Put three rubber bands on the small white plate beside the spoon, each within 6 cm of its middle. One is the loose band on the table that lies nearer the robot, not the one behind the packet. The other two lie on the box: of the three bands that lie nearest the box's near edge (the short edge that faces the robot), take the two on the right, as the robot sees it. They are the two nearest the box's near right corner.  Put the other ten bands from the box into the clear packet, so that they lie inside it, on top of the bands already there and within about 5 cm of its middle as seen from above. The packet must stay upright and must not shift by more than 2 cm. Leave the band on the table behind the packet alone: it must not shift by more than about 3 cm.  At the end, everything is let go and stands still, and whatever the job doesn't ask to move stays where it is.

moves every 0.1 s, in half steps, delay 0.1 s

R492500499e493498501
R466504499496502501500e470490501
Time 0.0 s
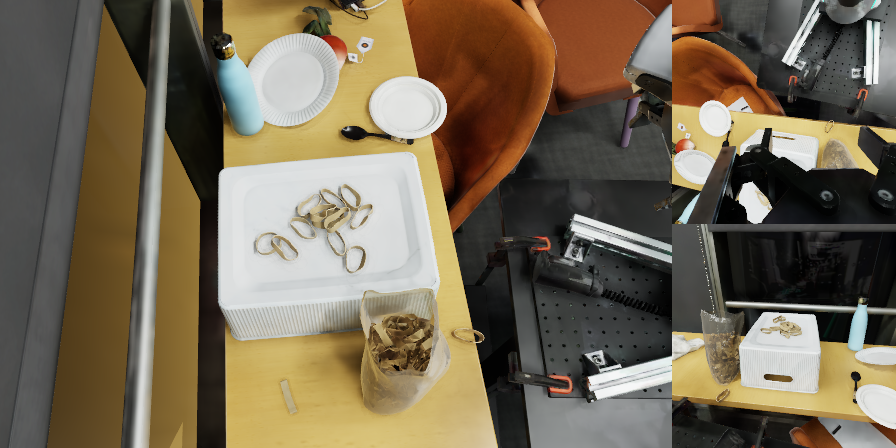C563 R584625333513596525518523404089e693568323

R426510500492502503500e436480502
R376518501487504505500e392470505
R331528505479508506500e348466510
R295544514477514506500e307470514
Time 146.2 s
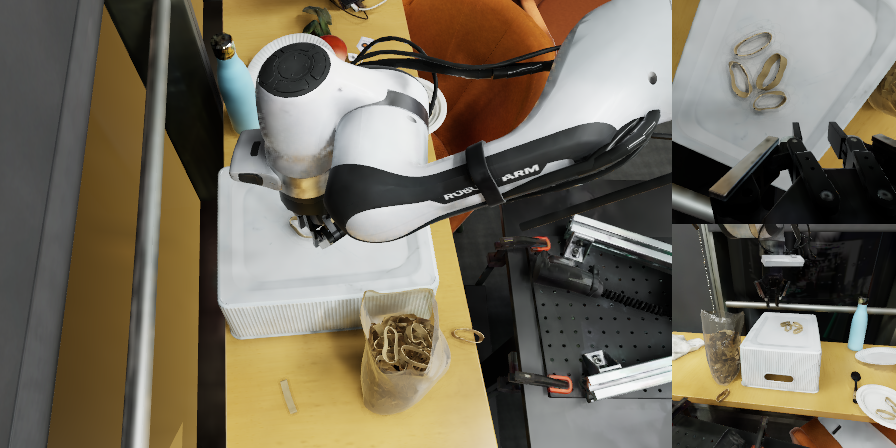C563 R490686344500600499562499421035e605589333

R462520558503474500500e465546527
R471510531503482500500e477534516
R477504513503488500500
R482500504503492500500
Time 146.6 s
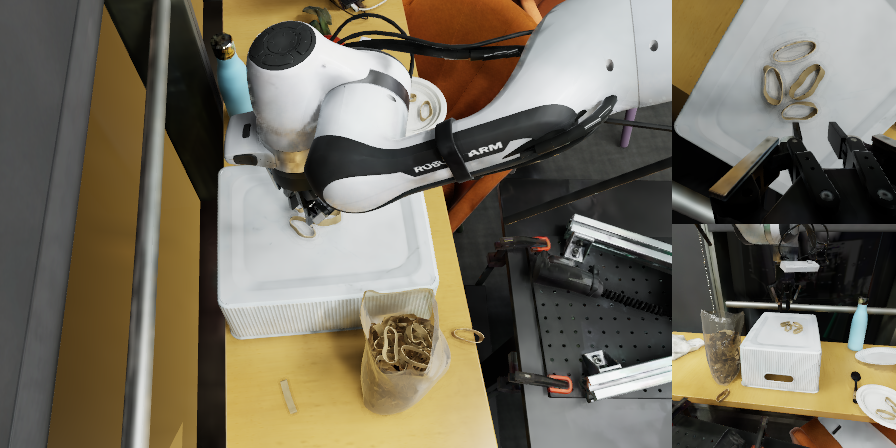C563 R486689353500600498570498429035e602594337

R484500502504494499500
R487500505504496499500
R486502508504496499500
R488504507
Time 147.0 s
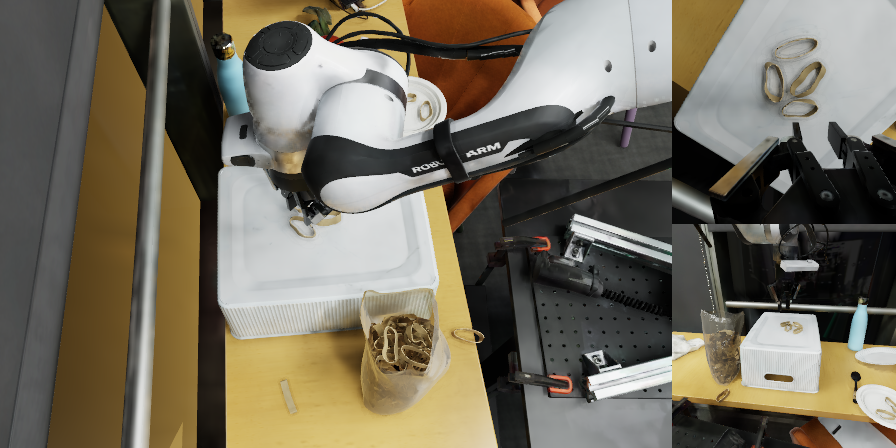C563 R486689353500600498571499430035e601595337

R491504505
R494502502
hold
hold
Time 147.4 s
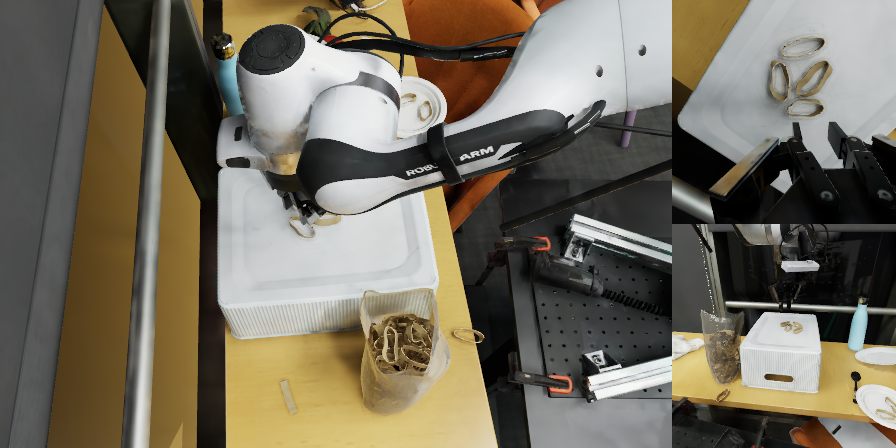C563 R484689354501600500572499431035e600596337

hold
hold
hold
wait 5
R503520500500500500540
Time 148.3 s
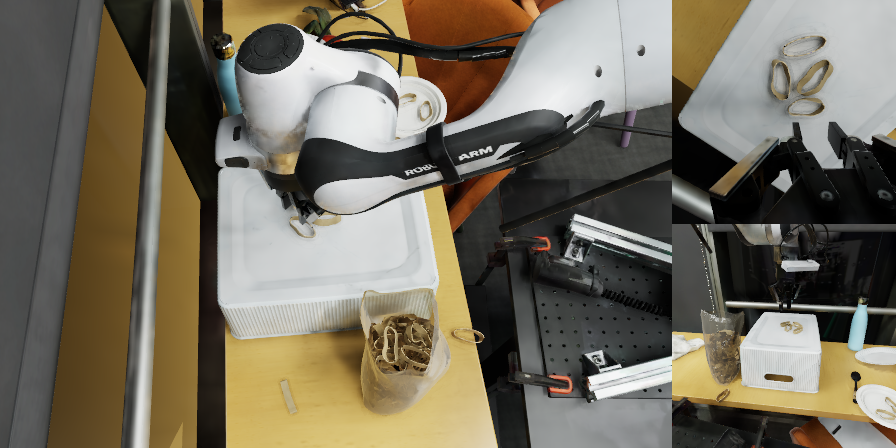C563 R484689353500600500572499431035e600597337

R503540500500500500540
R501560502500500500537
R498574501500500503528
R491576502501500504519
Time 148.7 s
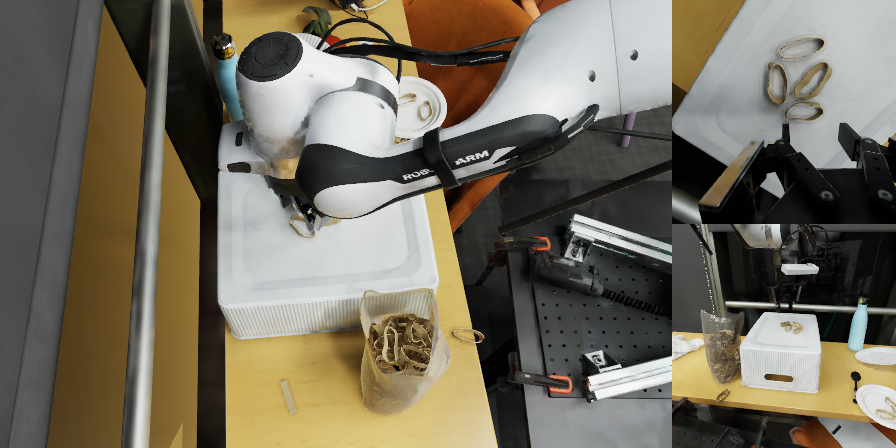C563 R485693353502600499572498431060e599598338

R491572502501500504510
R491560502
R490550503
R490538503502500506500
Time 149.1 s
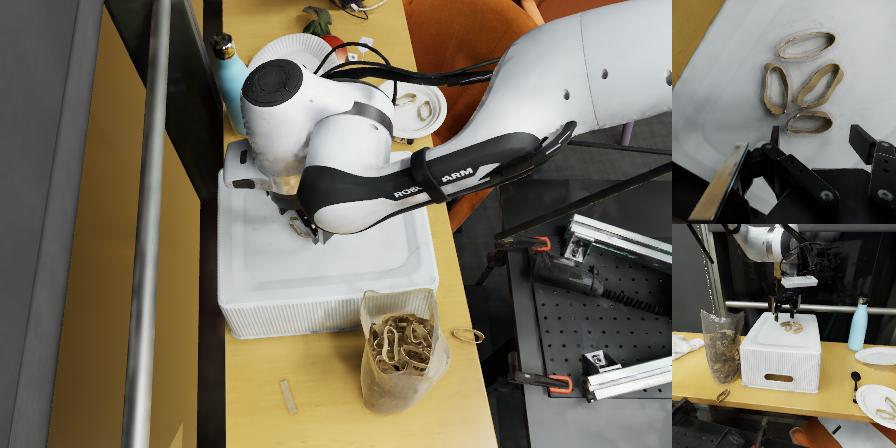C563 R485703353503600499572497431075e597601338

R491528502502500506500
R491520502502500506500
R493512501
R496506501
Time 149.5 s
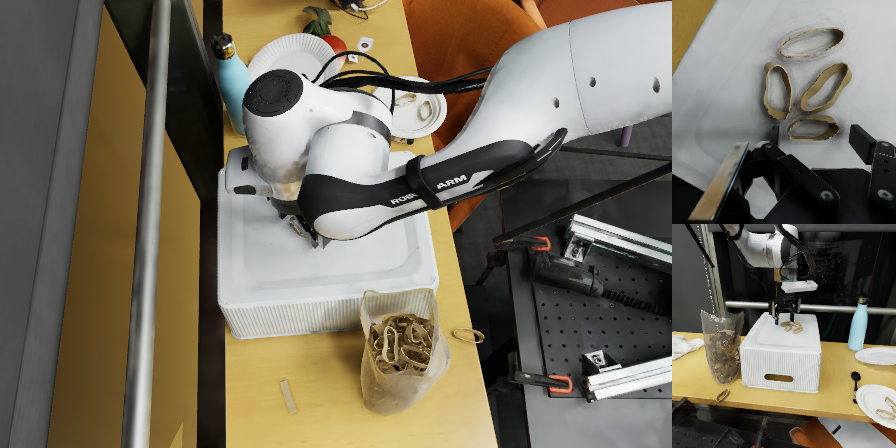C563 R484706353503600499572498431075e596603338

R498504501
R498504501501500504460
R498504501501500504460
R498504501501500504460
